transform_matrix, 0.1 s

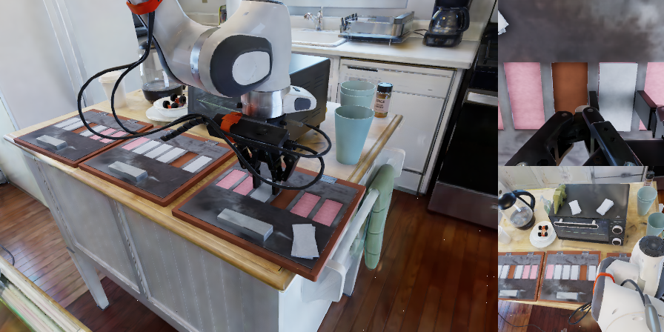R 469 -297 29, 0 0 -100, 1 100 0, 43. Camera 1 -567 410, 71 47 -52, 54 -84 -3
matrix: -1.000 0.011 0.001 0.469 0.011 1.000 -0.001 -0.297 -0.001 -0.001 -1.000 0.029; gripper: 0.043

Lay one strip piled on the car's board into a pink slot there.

matrix: -1.000 0.009 -0.001 0.469 0.009 1.000 0.000 -0.297 0.001 0.000 -1.000 0.029; gripper: 0.031
